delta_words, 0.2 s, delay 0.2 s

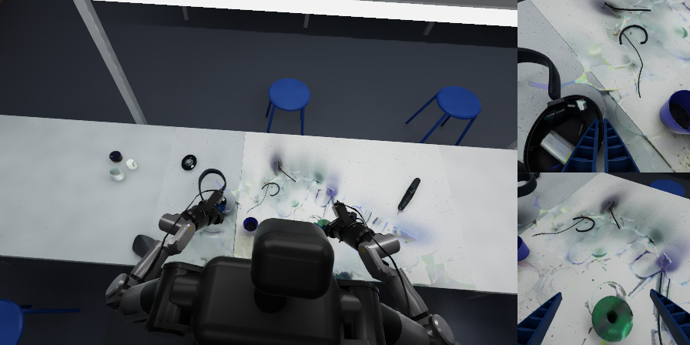R 297 1148 444, -39 67 63, 85 0 53, 100. L -127 1224 519, 49 65 58, 77 -1 -64, 6. Camera 1309, 2 87 49, 100 -2 0

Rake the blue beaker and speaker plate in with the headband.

R right 0 tipaway 0 open 1 L left 58 down 4 away 97 ccw 8 close 6
